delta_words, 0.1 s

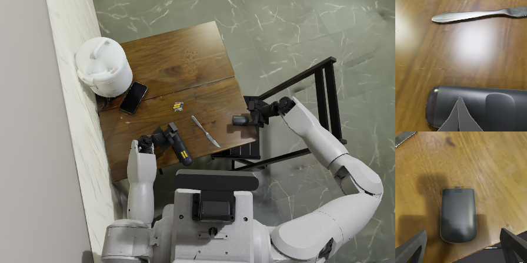R 255 1337 510, -66 75 5, 8 0 100, 77. L -111 1359 418, 55 72 41, 56 3 -82, 0. Camera 1393, 0 95 31, 100 0 0

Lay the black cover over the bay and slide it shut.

R down 4 near 3 tipright 1 open 1 L left 9 down 26 near 12 tipnear 3 ccw 1 tipleft 2
